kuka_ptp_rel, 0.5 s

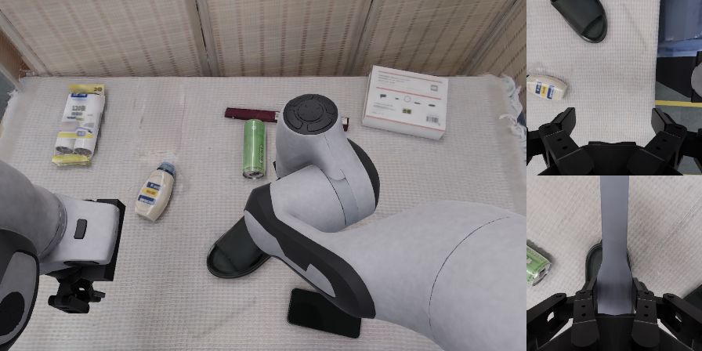R joints 9 8 13 -132 -5 141 34, 489 -61 139, 2 -2 -100, -80 -60 0, 37. L joints -1 -41 1 -154 0 112 46, 327 250 300, -1 -2 -100, -100 1 1, 85. Camera 226 -1 861, 40 1 -92, 0 -100 -1

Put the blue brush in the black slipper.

R: PTP_REL {A1 0.70, A2 6.32, A3 -0.87, A4 0.01, A5 -3.72, A6 5.80, A7 2.74}
R: GRIP(0.4)
